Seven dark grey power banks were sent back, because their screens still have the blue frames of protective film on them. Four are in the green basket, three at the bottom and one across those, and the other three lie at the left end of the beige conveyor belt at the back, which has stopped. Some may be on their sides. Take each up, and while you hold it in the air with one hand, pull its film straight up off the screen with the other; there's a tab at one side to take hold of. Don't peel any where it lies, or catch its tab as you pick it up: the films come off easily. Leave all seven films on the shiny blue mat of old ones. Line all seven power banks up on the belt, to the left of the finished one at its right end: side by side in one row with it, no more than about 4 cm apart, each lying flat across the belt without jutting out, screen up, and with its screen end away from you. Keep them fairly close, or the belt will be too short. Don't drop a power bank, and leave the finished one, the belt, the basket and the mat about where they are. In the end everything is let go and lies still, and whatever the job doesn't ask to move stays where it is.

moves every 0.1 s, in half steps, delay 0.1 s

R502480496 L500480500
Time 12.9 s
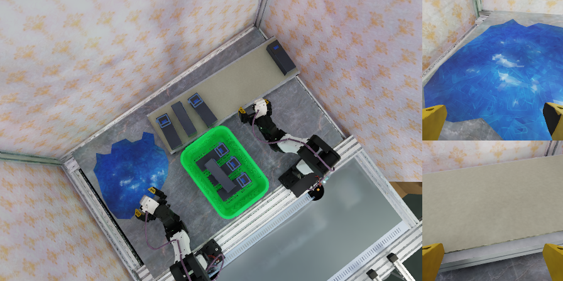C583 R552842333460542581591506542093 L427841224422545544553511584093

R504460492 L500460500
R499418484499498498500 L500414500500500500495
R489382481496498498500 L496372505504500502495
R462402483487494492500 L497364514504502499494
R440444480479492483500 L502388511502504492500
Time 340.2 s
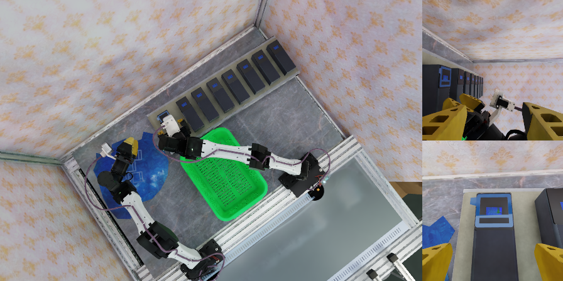C583 R461827303457569559582502557077 L427800287540502591506400499053

R504518488501502494500 L500514500494502492500
R504518488501502494500 L500514500494500495500
R504516488 L500512500
R502512492 L497510499
R503504498 L497508499
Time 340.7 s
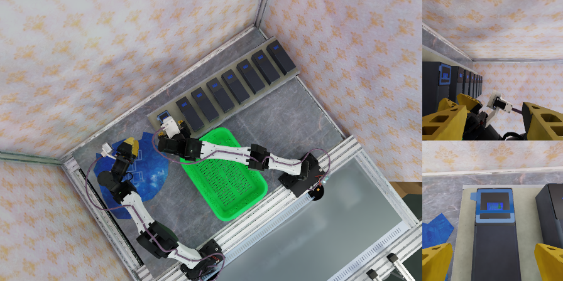C583 R461829301459569559583501556077 L427801287541502591504400501053

R501502502 L500508500
L500506500
hold
hold
hold
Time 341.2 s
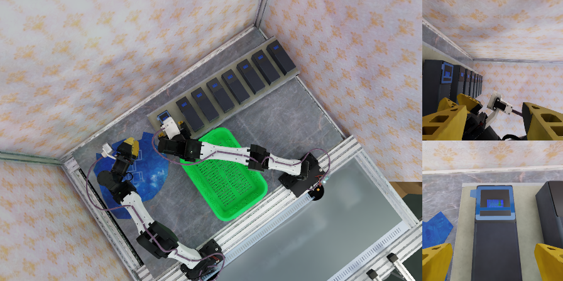C583 R461829301460569560583500556077 L427802287541503591502400503053

hold
hold
R498508508
R496516515
R496526515
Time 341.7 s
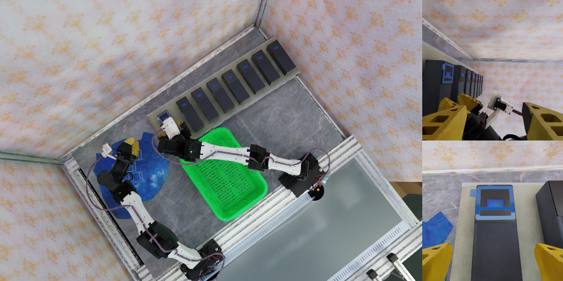C583 R461829301460569560583500556077 L427802287541503591502400503053

R493532512
R494528509
R494530509
R494532509
R495534511
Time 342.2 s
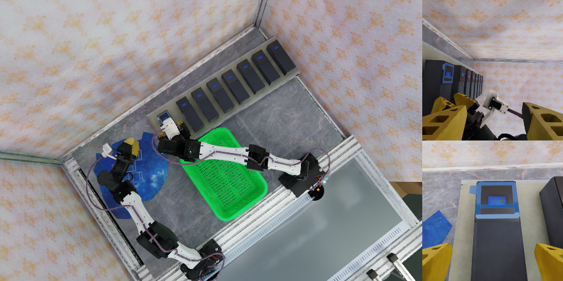C583 R461832301459569560583500556077 L427802287541503591502400503053

R498532511
R498532511500496500494
R496530512500496500494
R498524511
R495512511
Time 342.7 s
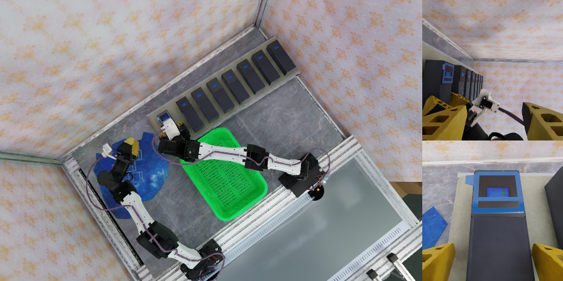C583 R461837301460569560583500556072 L427802287541503591502400503053

R497510509
R498510508
R498512508
R500512507
R500510507
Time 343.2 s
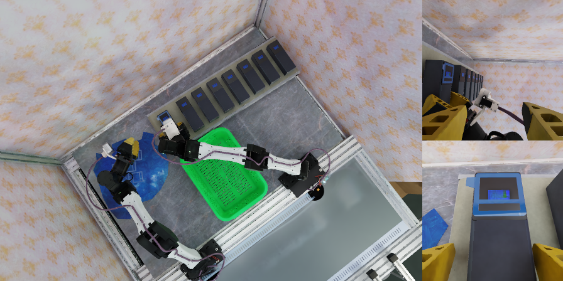C583 R460837302459569560583500556072 L427802287541503591502400503053

R498504504
R497496499
R495494496
R498494497
R501496497
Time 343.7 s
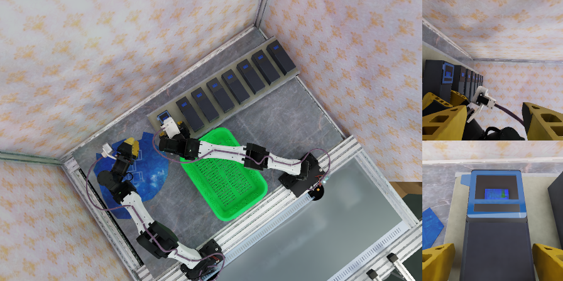C583 R460839303459569559582500557072 L427802287541503591502400503053

R501496497
R501494497
R499494498
R499494498
R499494498
R499492498
R500494500
R500494500
R500494500
R500494500
R500494500
R501494502
R501494502
R500494500
R500494500500500500460
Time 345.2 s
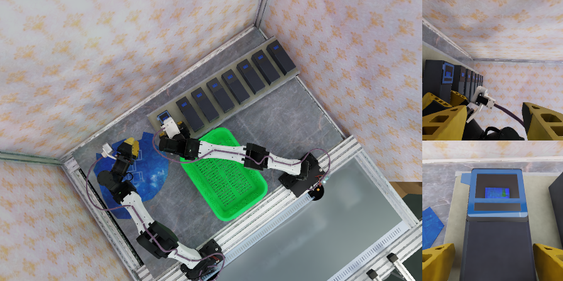C583 R460839303459570559582500557072 L427802287541503591502400503052

R500494500500500500460
R497494499499500503460
R496494498499500503460
R496494498499500503460
R494482502501500504490
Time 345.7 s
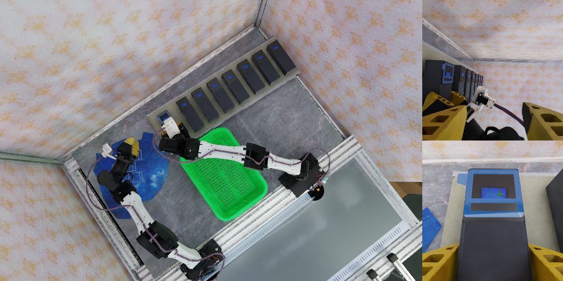C583 R461839303460569560582499557055 L427802287541503591502400503052

R491470504501500509490
R487454506505500514490
R482438510507500517490
R479424512510500522490
R476408514511500527490
R473404514512500528490
R473398514513498530490
R473398514513498530490
R473398514513500530490
R473398514513498530490
R473398514513498530490
R473398514513498530490
R473398514513498530490
R473400514512500528490
R473402514512500528490
R472402512510502529490
R473406511510504532490
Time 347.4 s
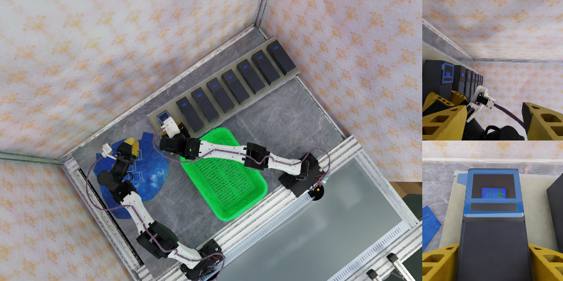C583 R461839304459570559580497560055 L427802287541503591502400503052

R473408511508506533490
R475410512508508533490
R475420512509508530490
R477440513507508524490
R483464511505508518490
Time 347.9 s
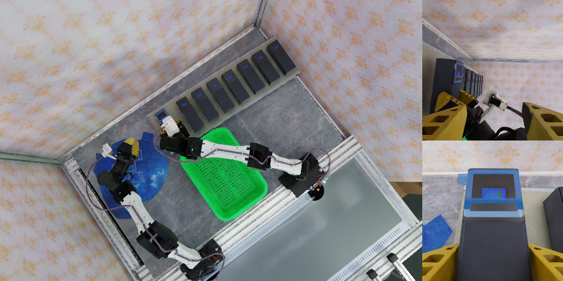C583 R459831304453565560580502560055 L427802287541503591502400503052

R490484510502508511490
R492494506502504506490
R492498503
R494502502
R496506501
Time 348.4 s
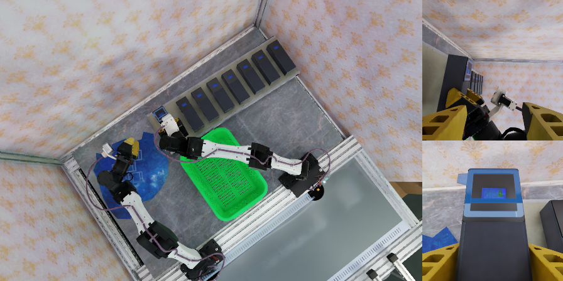C583 R458827305452561563581505558055 L427802287541503591502400503052

R496508501
R496510501
R496510501
R497512499
R499516498
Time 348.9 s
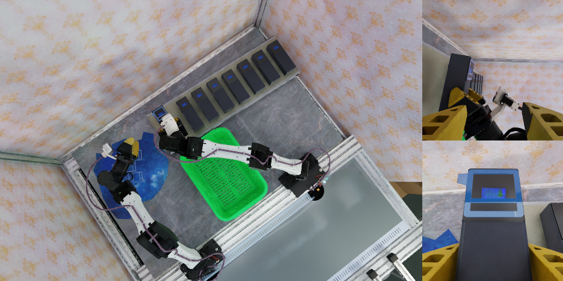C583 R457826305451560563581506558055 L427802287541503591502400503052

R499516498
R503506498499494496490 L508498509500504500500
R508498497498490494490 L520498518500506500500
R514482493498480489490 L527498525500508500500
R521468488497470488490 L531498532500510500500
R530452487494464485490 L534498535500510500500
R538434484494460485490 L529502536500510500500
R538416484497458488490 L525508534499510498500
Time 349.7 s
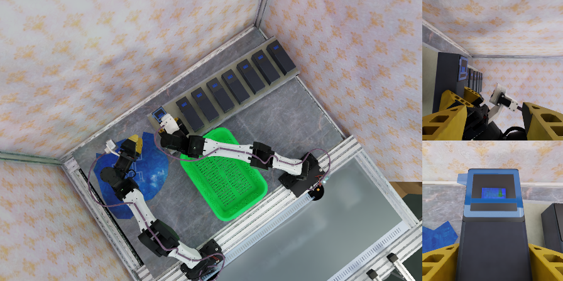C583 R459826305449564557576502565055 L432800290545503589504400501052

R540410480497456488490 L524510532498508497500
R541420475495456486490 L526510531498508497500
R539436471493456483490 L529506531498510497500
R532458469492462484490 L524504532498510497500
R524470467491466487490 L523504530496508498500
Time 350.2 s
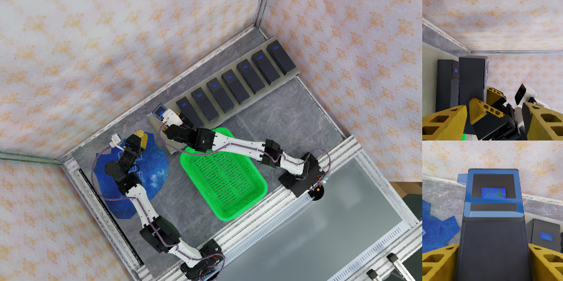C583 R464812306444567549564498577055 L437801295549502587504400500052

R516472467490472492490 L524508528495508496500
R510466469492476498490 L522512526494508495500
R506458474492482503490 L517514522494506495500
R504456478493484507490 L513516520494506495500
R504454478493486507490 L513514520494506495500
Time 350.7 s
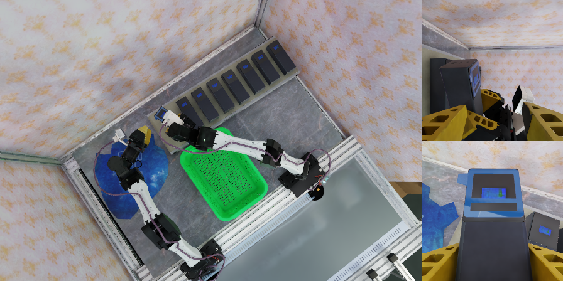C583 R466814305446572544558494581055 L441800298552502585505400499052

R504456478493486507490 L513512520494506495500
R504460481495486506490 L516512520494506495500
R503466483495490506490 L519512521492508496500
R499480488496494505490 L514512517492506496500
R497498495 L509514513492504496500
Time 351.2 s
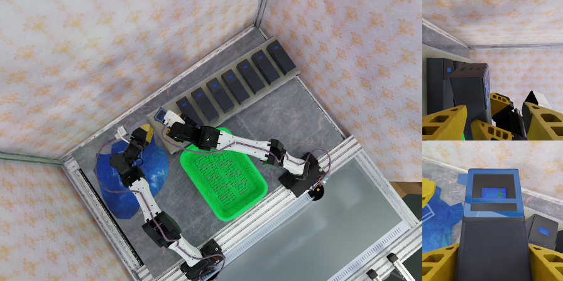C583 R467808303442571539554498584055 L443800301554501584505400498052

R496514498 L507516510494504495500
R494522499 L504514509495504496500
R496520501 L504514509495504496500
R497520502 L506512508495504496500
R497520502 L506512505495504496500
